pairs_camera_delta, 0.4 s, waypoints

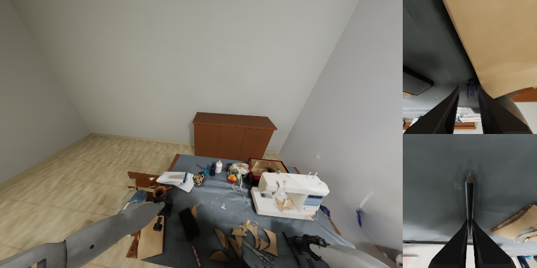R 503 626 638, -2 67 74, -100 1 -4, 8. L -229 519 757, 2 67 74, -99 -9 12, 35. Base. Camera 882, 1 -83 -55

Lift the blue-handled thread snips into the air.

R: position x=+0 y=+0 z=+0 rotation rx=+0.0 ry=+0.1 rz=-0.2 grip=+17 | L: position x=+2 y=-2 z=+10 rotation rx=+0.3 ry=-0.2 rz=-0.3 grip=+1 | base forward=+0 left=+0 turn_left=+0.0
